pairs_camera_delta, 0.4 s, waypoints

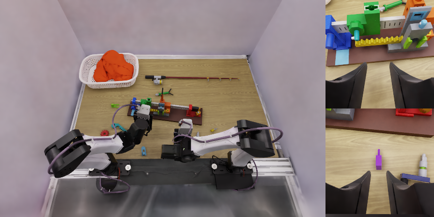R 93 143 926, 2 -47 88, 100 2 -1, 27. L -87 46 964, 22 -64 74, 97 21 -11, 41. Camera 938, 1 -49 -87

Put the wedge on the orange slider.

R: position x=+0 y=-5 z=+36 rotation rx=-0.2 ry=+0.2 rz=-0.2 grip=+1 | L: position x=+0 y=+0 z=+0 grip=+1
